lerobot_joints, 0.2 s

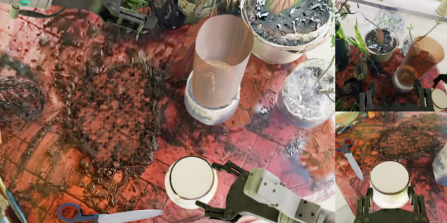R joints -38 35 -9 -115 7 2 32, 263 -81 59, 49 76 -43, 84 -54 0, 67. L joints -69 31 61 -69 -46 38 -62, 516 -9 283, 2 -85 -52, -97 -15 20, 71. Camera 158 -16 856, 30 -1 -95, -14 -99 -3
{"right_j1.pos": -37.5, "right_j2.pos": 34.6, "right_j3.pos": -9.3, "right_j4.pos": -115.1, "right_j5.pos": 6.8, "right_j6.pos": 2.3, "right_j7.pos": 32.3, "right_grip.pos": 93, "left_j1.pos": -69.0, "left_j2.pos": 31.0, "left_j3.pos": 61.2, "left_j4.pos": -69.5, "left_j5.pos": -45.5, "left_j6.pos": 37.5, "left_j7.pos": -61.8, "left_grip.pos": 98}

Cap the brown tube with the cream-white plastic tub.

{"right_j1.pos": -37.6, "right_j2.pos": 34.6, "right_j3.pos": -9.3, "right_j4.pos": -115.1, "right_j5.pos": 6.8, "right_j6.pos": 2.3, "right_j7.pos": 32.3, "right_grip.pos": 86, "left_j1.pos": -69.0, "left_j2.pos": 31.0, "left_j3.pos": 61.2, "left_j4.pos": -69.5, "left_j5.pos": -45.5, "left_j6.pos": 37.5, "left_j7.pos": -61.8, "left_grip.pos": 100}
